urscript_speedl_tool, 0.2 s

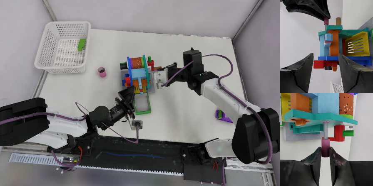R 100 660 456, -78 49 38, -10 -71 70, 16. L -20 662 347, 78 3 63, 1 100 -5, 49. Camera 829, 1 89 46, 100 -1 0

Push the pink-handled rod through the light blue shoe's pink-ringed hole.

speedl(in_tool([0.020, 0.002, 0.016, 0.00, 0.00, 0.00]), a=5) # right
rq_move(255) # right
speedl(in_tool([0.000, 0.000, 0.000, 0.00, 0.00, 0.00]), a=5) # left
rq_move(107) # left
